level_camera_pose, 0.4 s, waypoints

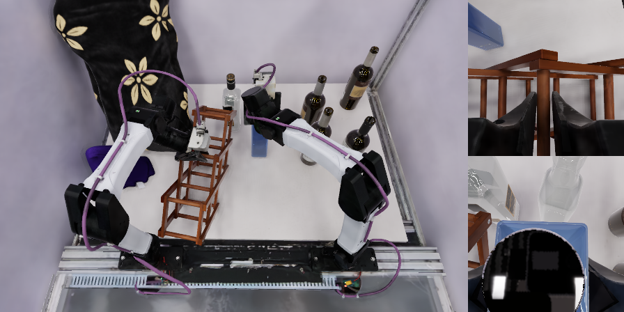R 68 749 589, 1 53 85, 100 -2 -1, 60. L -107 744 423, 81 59 -7, -21 16 -96, 12. Camera 968, -2 87 49, 100 3 0
R517687397501553585600498499060 L473686356581559493479516404012

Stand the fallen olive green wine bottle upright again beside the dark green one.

R517679397502552585600498499018 L473687356580559493479516404000
